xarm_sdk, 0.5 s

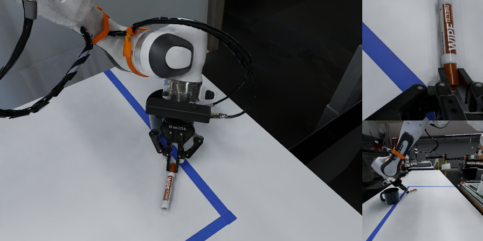R 583 -133 17, -41 -41 -82, -71 70 1, 18. Camera 367 -493 674, 36 54 -76, 83 -56 0
arm.set_servo_cartesian([583.0, -132.9, 17.1, 179.5, -35.2, -134.5])
arm.set_gripper_position(171)

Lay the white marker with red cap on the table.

arm.set_servo_cartesian([582.9, -132.6, 17.1, 179.4, -35.2, -134.6])
arm.set_gripper_position(388)
